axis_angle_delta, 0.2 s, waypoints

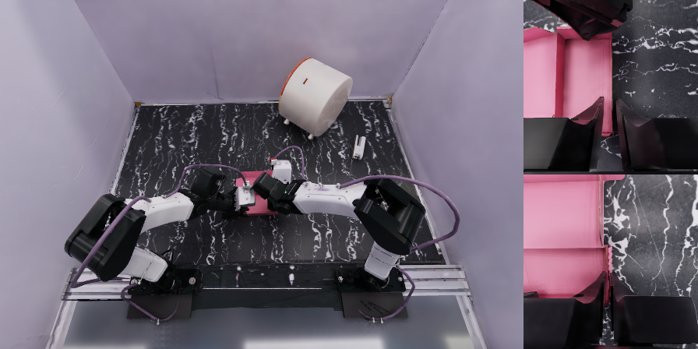R 258 -35 29, 61 3 -79, 4 -100 -1, 6. L 213 69 38, 7 -82 -57, -100 -4 -5, 18. Camera -127 16 856, 51 0 -86, -1 -100 0

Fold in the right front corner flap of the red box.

right position: 0.0 0.0 0.0; gripper: 0.2
left position: -0.3 0.2 0.0; rotation: 0.50 0.86 -0.01 1.0; gripper: 1.8
